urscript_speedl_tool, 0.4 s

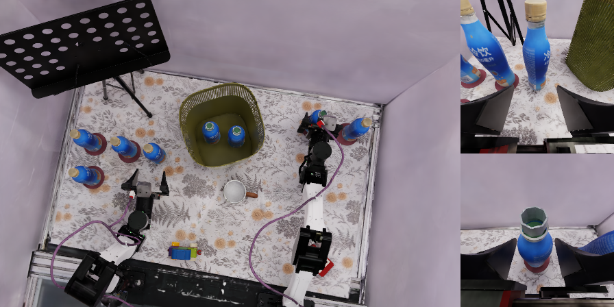R 309 1417 327, 18 19 97, 98 -1 -18, 81. L -277 1438 131, 8 10 99, 100 1 -8, 87. Camera 1547, 0 99 14, 100 0 0

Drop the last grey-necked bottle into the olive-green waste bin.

speedl(in_tool([-0.002, 0.000, 0.000, 0.00, 0.00, 0.01]), a=5) # right
rq_move(56) # right
speedl(in_tool([0.000, 0.000, 0.000, 0.00, 0.00, 0.00]), a=5) # left
rq_move(1) # left
